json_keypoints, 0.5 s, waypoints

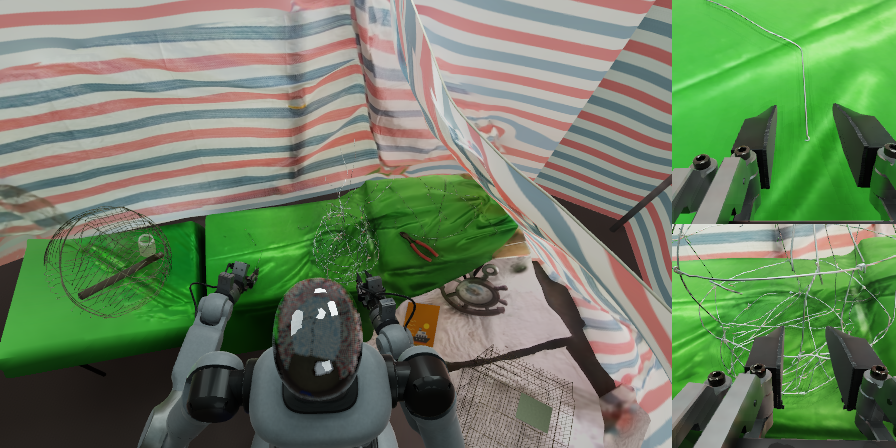R 420 -138 138, 90 23 -36, 21 -97 -9, 28. L 503 256 25, 77 -25 -59, -30 -95 1, 39. Camera -160 -10 1351, 54 -3 -84, -3 -100 2
{"right": {"points": [311.4, -165.9, 182.0, 414.6, -114.7, 140.5, 424.9, -161.7, 136.4]}, "left": {"points": [411.0, 285.7, 95.5, 494.6, 227.8, 25.3, 512.4, 283.8, 24.9]}}

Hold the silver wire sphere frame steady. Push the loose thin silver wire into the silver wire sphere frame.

{"right": {"points": [340.9, -157.2, 167.1, 444.5, -106.5, 126.2, 454.8, -153.1, 122.5]}, "left": {"points": [414.1, 282.9, 80.7, 496.9, 224.8, 10.0, 515.2, 280.1, 9.9]}}
